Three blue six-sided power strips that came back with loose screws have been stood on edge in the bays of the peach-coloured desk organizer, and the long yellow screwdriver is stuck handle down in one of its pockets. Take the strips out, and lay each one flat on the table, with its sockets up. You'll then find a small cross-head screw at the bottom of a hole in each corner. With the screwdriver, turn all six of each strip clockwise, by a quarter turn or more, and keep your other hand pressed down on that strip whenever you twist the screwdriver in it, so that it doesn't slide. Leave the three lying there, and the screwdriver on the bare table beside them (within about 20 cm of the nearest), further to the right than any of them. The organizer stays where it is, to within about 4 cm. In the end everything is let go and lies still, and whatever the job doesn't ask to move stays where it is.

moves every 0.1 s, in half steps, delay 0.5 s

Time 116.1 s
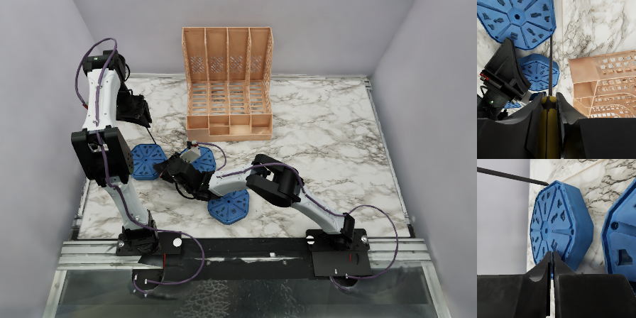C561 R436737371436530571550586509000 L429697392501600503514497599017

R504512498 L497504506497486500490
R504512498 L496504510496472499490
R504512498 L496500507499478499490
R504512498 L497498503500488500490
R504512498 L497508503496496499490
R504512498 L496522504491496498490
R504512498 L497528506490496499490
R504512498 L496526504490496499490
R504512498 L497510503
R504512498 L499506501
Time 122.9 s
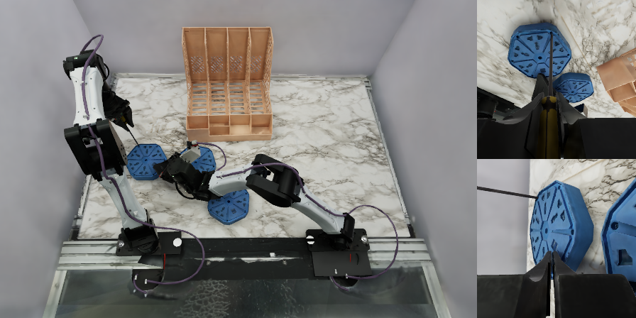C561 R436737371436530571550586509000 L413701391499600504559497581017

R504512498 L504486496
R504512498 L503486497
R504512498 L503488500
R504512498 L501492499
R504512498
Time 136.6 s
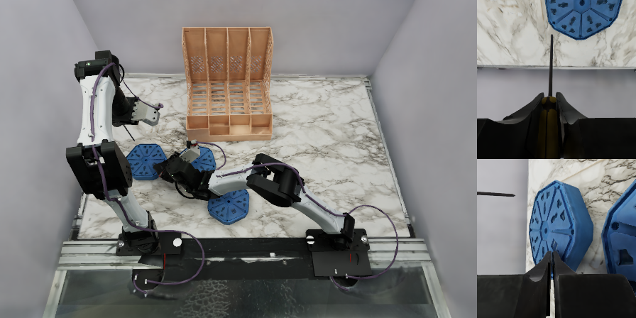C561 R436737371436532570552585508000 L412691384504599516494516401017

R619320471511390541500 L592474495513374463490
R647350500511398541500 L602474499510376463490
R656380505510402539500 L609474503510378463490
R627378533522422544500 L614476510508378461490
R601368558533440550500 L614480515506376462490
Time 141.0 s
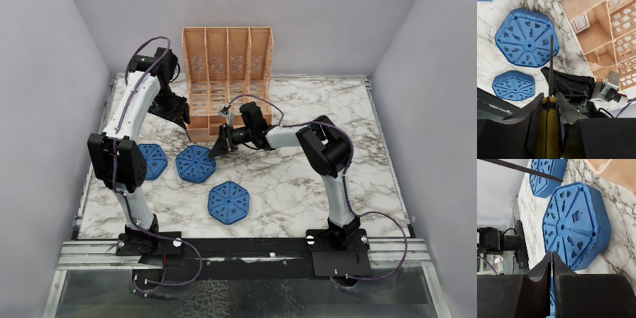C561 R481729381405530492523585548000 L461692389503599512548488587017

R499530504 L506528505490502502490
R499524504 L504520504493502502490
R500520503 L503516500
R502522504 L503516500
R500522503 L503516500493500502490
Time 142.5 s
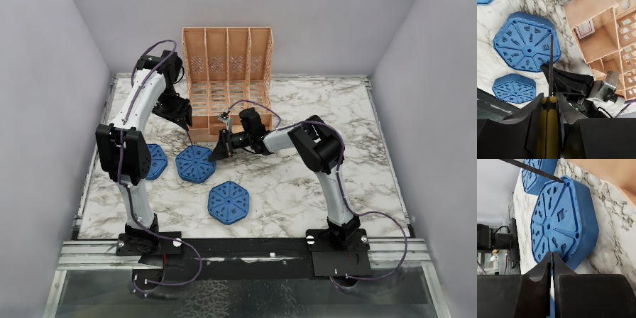C561 R480737381404528490520585550000 L462699391502600505549495587017

R503518500495504493500
R504518501495504493500
R504518501495504493500
R504518501495504493500
R504518501495504493500
R504518501495504493500 L493502496501512501490
R504518501495504493500 L486502495501524501490
R504518501495504493500 L487502496501520501490
R504518501495504493500 L490500499501510501490
R504518501495504493500 L493500499
R506518500495504493500 L494500500
R504518501495504493500 L493508502497500500490
R504518498495502493500 L493516502
R504518498495502493500 L492520503494500500490
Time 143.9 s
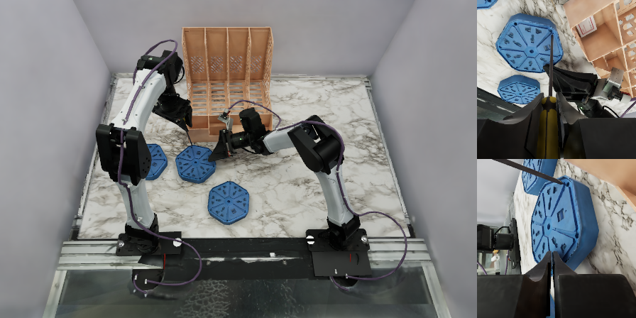C561 R480737381404528490520585549000 L462699391502600505554495584017

R504518498495502493500 L494522503493500502490
R504518501495504493500 L493518502
R504518501495502493500 L494514503
R504518498495502493500 L493514502
R503518500497502494500 L494514503
R504518498495502493500 L493514502
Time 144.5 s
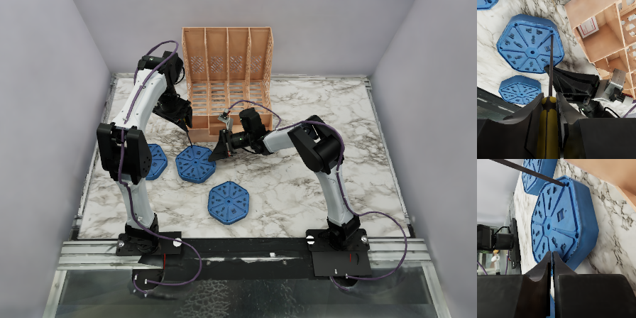C561 R480737381404528490520585549000 L462700391502600504554496584017

R504518501495502493500 L493514502
R503518500495502493500 L496514502
R504518498497502494500 L496514502
R504518498497502494500 L496514502
R504518498495504493500 L497514500
R503518500497502494500 L497514500
R504518498497502494500 L497514500
R504518501497504494500 L497514500
R503518500497502494500 L497514500
R504518498497502494500 L497514500
R504518501498502493500 L497514500
R504518501498502493500 L497496494503502500490
R506518500498502493500 L498480490507502498490
R506518500498502493500 L501478493507494498490
R504518498498502493500 L505478494506486497490
R504518498498502493500 L504484496506486497490
R503518500498502493500 L503488497504488498490
R504518501498504493500 L500488497504492498490
R504518501498504493500 L500488497504494498490
R504518501498504493500 L500488497504496498490
R504518501498504493500 L500488497504496498490
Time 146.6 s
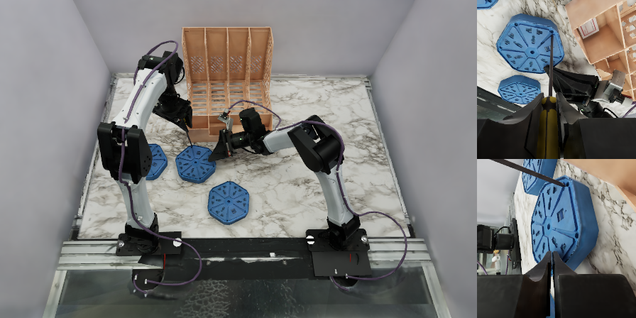C561 R480737381404528490520585548000 L462700391502600503552497585017

R506518503498504493500 L501488496
R506518503498504493500 L500488497
R506518503498504493500 L500488497
R504518501498502493500 L498488496
R504518501498502493500 L500488497
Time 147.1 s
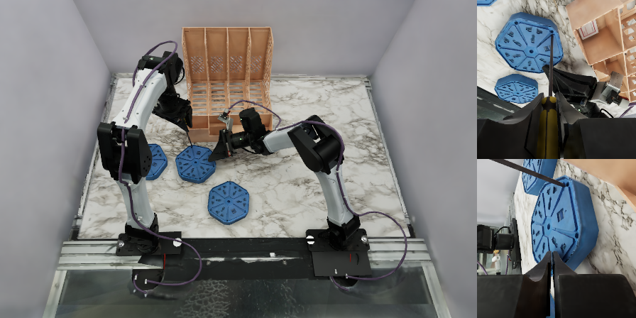C561 R480737381404528490520585548000 L462700391502600502550497587017

R504518501498502493500 L500490497
R504518501498502493500 L500490500
R504518501498502493500 L500490500
R504518501498502493500 L500494500
R504518501498502493500
R503518500498502493500
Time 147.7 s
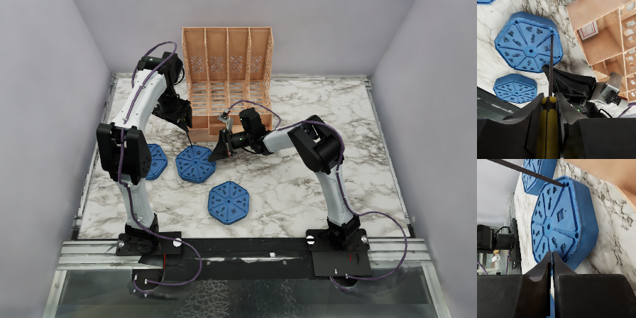C561 R480737381404528490520585548000 L462700391502600503548496587017

R504518498498502493500
R504518498498502493500 L497498503501498501490
R504518501498504493500 L493498505500494500490
R504518501498504493500 L493498505
R504518501498504493500 L496498504
R506518503498504493500 L499498504
R506518503498504493500 L499498504
R506518503498504493500 L497498503
R504518501498502493500 L497498503
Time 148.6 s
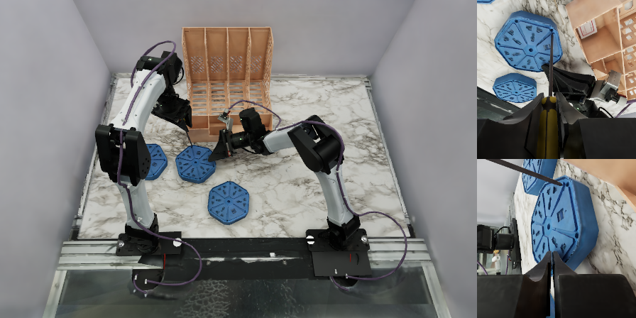C561 R480737381404528490520585548000 L462699390502600504548495588017

R504518501498502493500 L499498504
R504518501498502493500 L497498503
R506518500498502493500 L497498503
R504518501498502493500 L499498504
R506518500498502493500
R504518498498502493500
R503518500498502493500
R503518500498502493500
R504518501498504493500
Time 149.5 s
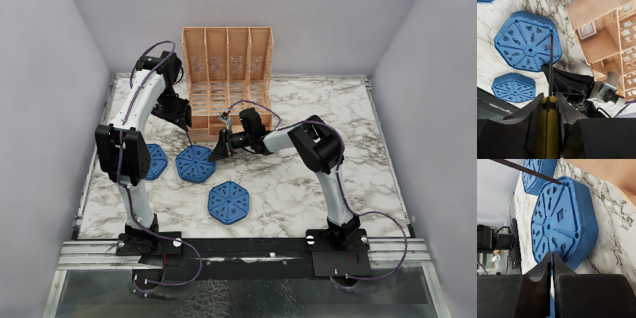C561 R480737381404528490520585548000 L461699391502600504547495588017

R504518501498504493500
R504518501498504493500 L500502497501508501490
R506518503498504493500 L498502496501516501490
R506518503498504493500 L498502496501512501490
R506518503498504493500 L500502494500508500490
R504518501498502493500 L500512497496504502490
R504518501498504493500 L501520499493504502490
R504518501498502493500 L500526500492504503490
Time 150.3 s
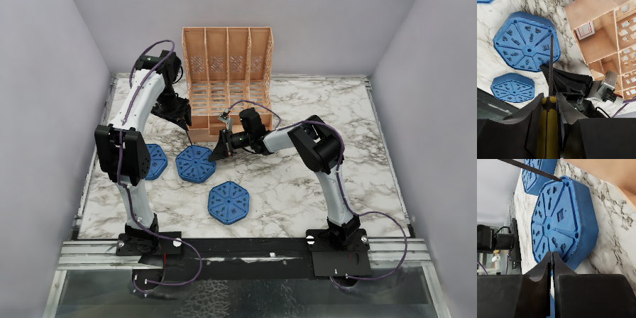C561 R480737381404528490520585548000 L461699391502600505547495588017

R504518501498502493500 L500530500490504502490
R504518501498504493500 L501530501490504502490
R504518501498502493500 L501526499490504502490
R504518501498502493500 L501522499493504502490
R504518501498504493500 L501518499494504500490
R504518501498502493500 L501516499494504500490
R504518501498502493500 L501516499494504500490
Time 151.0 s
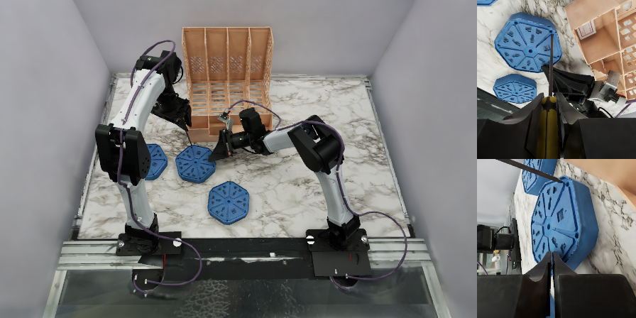C561 R480737381404528490520585548000 L461700391502600504549496587017

R504518501498504493500 L501516499496504502490
R504518501498504493500 L500512500
R504518501498502493500 L499508499
R506518503498504493500 L500506497
R504518501498504493500 L500504497
R504518501498502493500 L500504497
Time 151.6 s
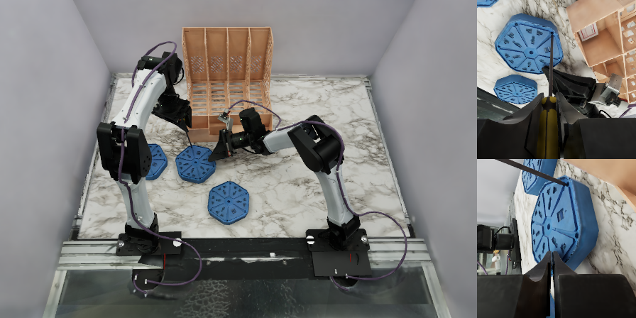C561 R480737381404528490520585548000 L461702391502600502549498587017

R504518501498502493500 L500504497
R504518501498504493500 L500504497
R504518501498502493500 L500504497
R504518501498504493500 L500504497
R504518501498504493500 L500504497
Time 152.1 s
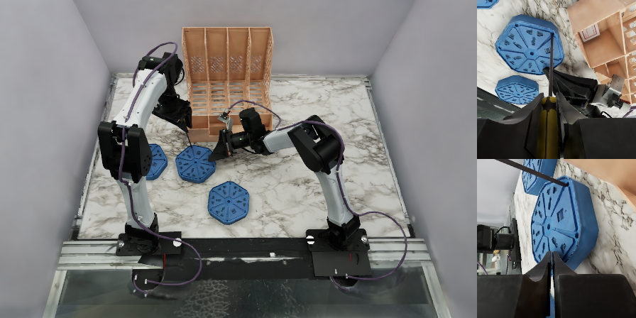C561 R480737381404528490520585548000 L461702391502600502550498586017

R504518501498502493500 L500504497
R504518501498504493500
R506518503498504493500
R504518501498504493500
R506518503498504493500
R504518501498504493500 L503506497496500502490
R504518501498504493500 L507510495494502500490
R504518501498502493500 L497510500494498500490
R506518503498504493500 L485512505494494500490
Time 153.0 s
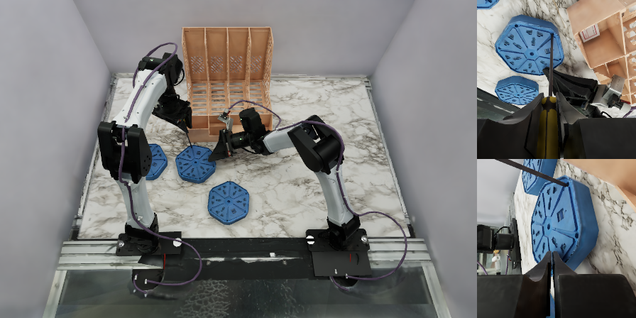C561 R480737381404528490520585548000 L461702391502600502550498586017

R506518503498504493500 L487512505500546503490
R504518501498502493500 L494514500504598504490
R504518501498502493500 L497514497509644505490
R504518501498502493500 L494514497512668508490
R504518501498502493500 L489514498513682509490
R504518501498502493500 L484514499512688511490
R504518501498502493500 L482514505510690512490
R504518501498502493500 L481514512509692511490
R503518500498502493500 L485514516508692512490
R504518498498502493500 L489514520508692512490
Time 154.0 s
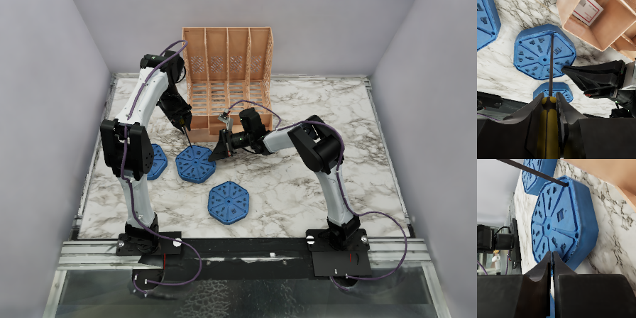C561 R480737381404528490520585548000 L461702390504600505590494543017

R506518500498502493500 L496512519508692512490
R504518501498504493500 L502512513506692511490
R504518501498504493500 L505512510506692511490
R504518501498502493500 L503512508505692510490
R504518501498504493500 L499514504500648508490
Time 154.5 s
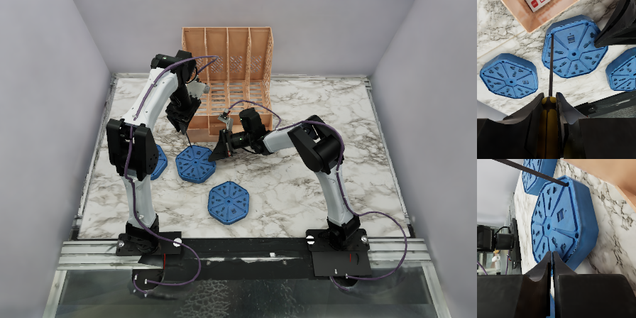C561 R480737381404528490520585548000 L461702388508599508579498439017

R504518501498504493500 L493514499497604506490
R504518501498502493500 L491490492503560506490
R506518503498504493500 L490468488510532501490
R504518501498504493500 L492460488511516500490
R504518501498502493500 L491452489511508500490
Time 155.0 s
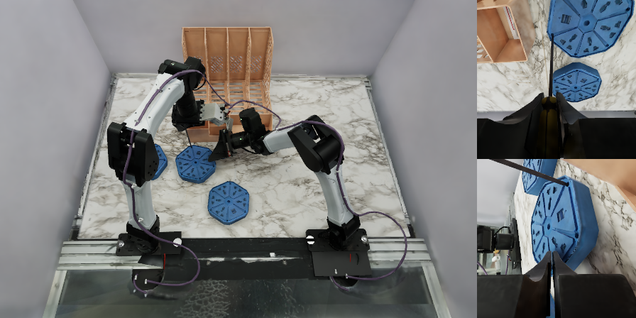C561 R480737381404528490520585548000 L460702388510599504481506402017

R504518501498502493500 L488454483507452495490
R506518503498504493500 L488458478502400491490
R506518500498502493500 L480462465497354489490
R504518501498502493500 L474464454494328489490
R504518501498502493500 L465470446490314488490
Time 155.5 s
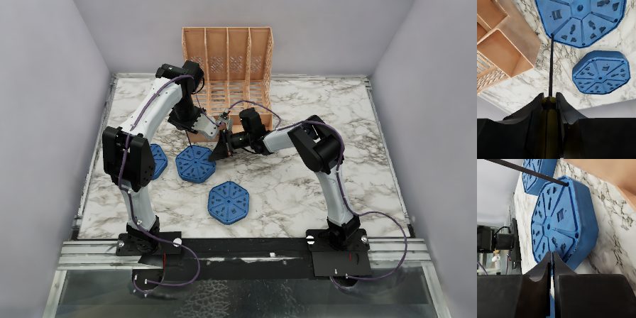C561 R480737381404528490520585548000 L460702388511599504449509414017

R504518501498502493500 L461472445491308489490
R506518500498502493500 L464474448491306489490
R503518500498502493500 L472476447491306489490
R504518498498502493500 L486480462490306490490
R503518500498502493500 L496482478491308492490
